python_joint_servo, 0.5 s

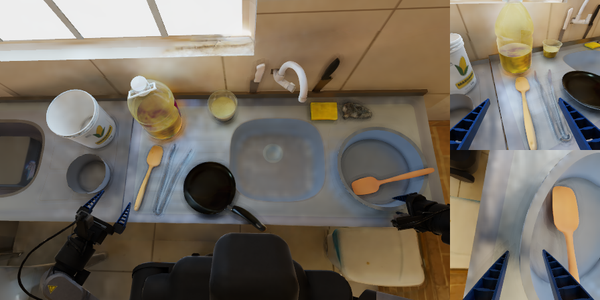R joints -67 -123 100 -87 32 -52 -63, 250 -555 51, 29 22 -93, 90 26 34, 50. L joints 27 22 69 -122 -67 -80 -37, 244 418 166, 89 -36 -26, -37 -93 0, 101. Camera 150 -15 1054, 29 7 -95, 2 -100 -7
right.servo_j([-1.170, -2.146, 1.747, -1.512, 0.554, -0.905, -1.105])
right.gripper.move(0.050)
left.servo_j([0.466, 0.387, 1.200, -2.126, -1.165, -1.399, -0.640])
left.gripper.move(0.101)

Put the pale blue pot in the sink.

right.servo_j([-1.168, -2.135, 1.752, -1.516, 0.553, -0.896, -1.104])
